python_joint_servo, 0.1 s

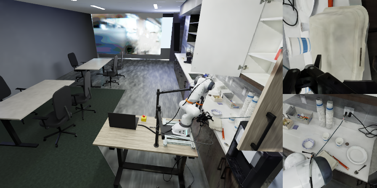R joints 39 25 15 -152 -105 112 83, 368 203 51, 84 -30 -46, -44 15 -89, 87. Camera -340 -1300 1191, -13 88 -46, 99 15 0
arm.servo_j([0.686, 0.434, 0.264, -2.645, -1.835, 1.958, 1.445])
arm.gripper.move(0.087)

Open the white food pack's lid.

arm.servo_j([0.663, 0.397, 0.251, -2.658, -1.853, 2.003, 1.421])
arm.gripper.move(0.088)
